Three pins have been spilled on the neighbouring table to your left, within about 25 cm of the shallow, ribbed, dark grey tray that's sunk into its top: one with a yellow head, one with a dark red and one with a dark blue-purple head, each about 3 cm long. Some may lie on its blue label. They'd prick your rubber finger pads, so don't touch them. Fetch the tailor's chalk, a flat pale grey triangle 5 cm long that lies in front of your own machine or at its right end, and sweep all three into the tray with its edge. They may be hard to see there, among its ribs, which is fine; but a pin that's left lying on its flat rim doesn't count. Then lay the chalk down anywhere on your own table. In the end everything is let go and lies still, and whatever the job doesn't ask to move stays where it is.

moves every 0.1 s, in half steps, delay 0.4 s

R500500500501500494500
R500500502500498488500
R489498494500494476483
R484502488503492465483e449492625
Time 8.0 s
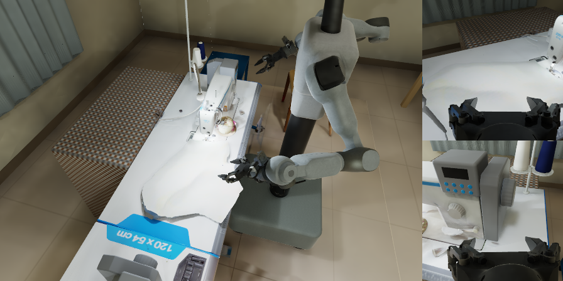C546 R566723606421561500500500600090e712653583 L514723419437560549561499580090e641698413

R466510463505486467477e408442691
R466534439505480465486
R470562410503478469491
R464570398504480477500e297454666
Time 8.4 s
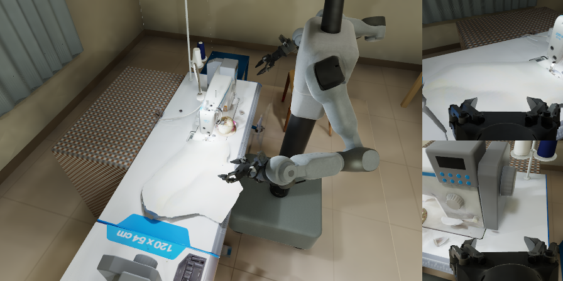C546 R567726606431572499500502600082e707653592 L514723419437560549561499580090e641698413

R467576392501484484500e258444645
R473582393503482483500
R481588394503484483500
R480584396504484487500
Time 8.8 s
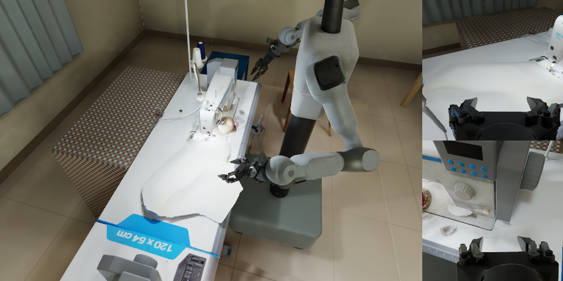C546 R560734596447585497494500600064e681643627 L514723419437560549561499580090e641698413

R484580399504484487500
R485572407502486490500e304534454
R487550433501490494500
R493532457501492496500
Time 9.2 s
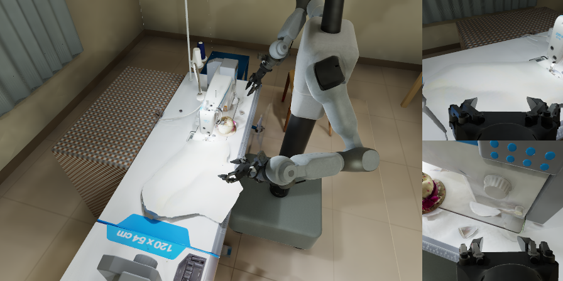C546 R553748577455589495491501600064e631633645 L514723419437560549561499580090e641698413

R495514481
R499506492
hold
hold
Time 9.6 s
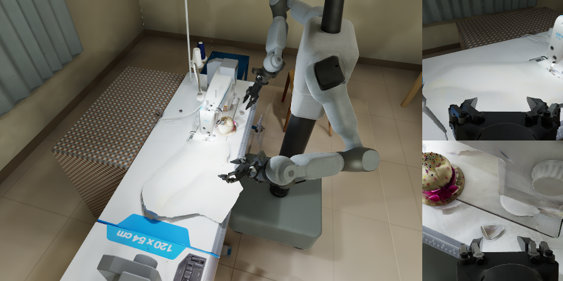C546 R550760563460592494484500599064e597637640 L514723419437560549561499580090e641698413

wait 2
R491504497
R485506494
R478514491500502502500
R474520488
R485524492
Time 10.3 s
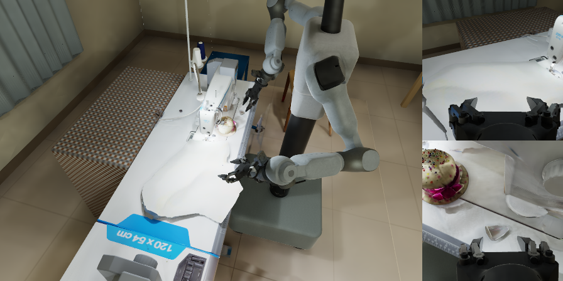C546 R550761561461592493483500599064e593638638 L514723419437560549561499580090e641698413

R491522495
R499516496
R500510498
R500504498
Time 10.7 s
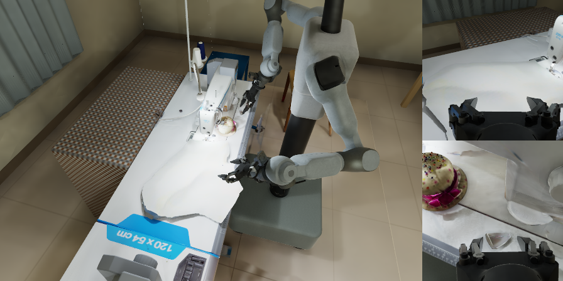C546 R546764560460591494484499599064e590640636 L514723419437560549561499580090e641698413

hold
hold
hold
R500502498
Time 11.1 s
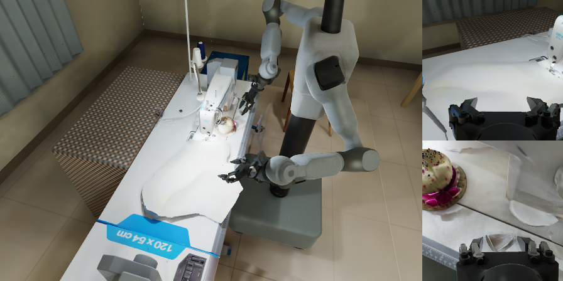C546 R545767560460592494484499599064e588642635 L514723419437560549561499580090e641698413

R500506498
R500504500
R502504502
R505504503
R505504503
R505504503
R505504503
